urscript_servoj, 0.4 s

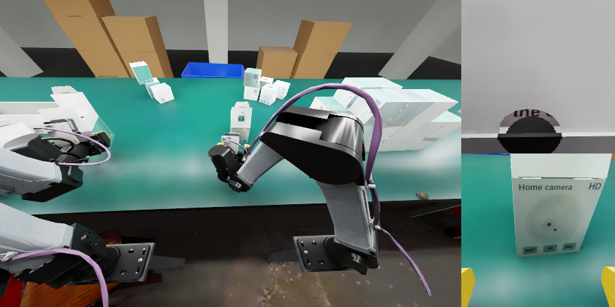R joints 53 129 55 49 63 18, 388 -44 48, 96 -21 -19, -20 -98 8, 92. L joints 35 102 25 68 18 4, 371 510 127, 95 29 -13, 29 -96 -2, 81. Camera -12 -5 466, 64 -4 -76, -4 -100 2
servoj([0.9199, 2.2461, 0.9538, 0.8618, 1.0944, 0.3106]) # right
rq_move(3) # right
servoj([0.6115, 1.7718, 0.4401, 1.1908, 0.3132, 0.0641]) # left
rq_move(34) # left

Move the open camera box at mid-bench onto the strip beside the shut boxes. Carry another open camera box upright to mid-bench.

servoj([0.8722, 2.2417, 1.0047, 0.9044, 1.0771, 0.2804]) # right
rq_move(1) # right
rq_move(49) # left
